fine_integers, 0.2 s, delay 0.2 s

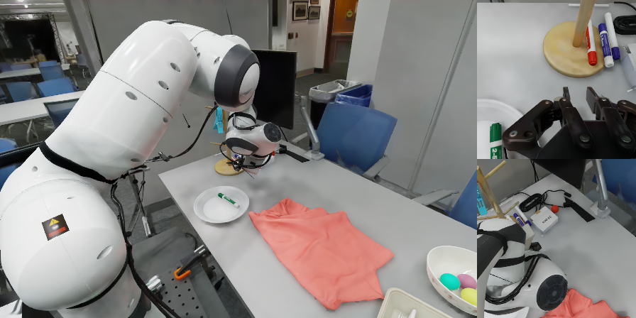R 549 448 82, 3 68 -73, 100 -1 3, 30. Camera 93 -329 639, 43 75 -49, 85 -53 -6
54941,44838,8169,-17962,-17922,-7353,3040

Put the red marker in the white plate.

59653,51236,6490,-18092,-17478,-7282,3018
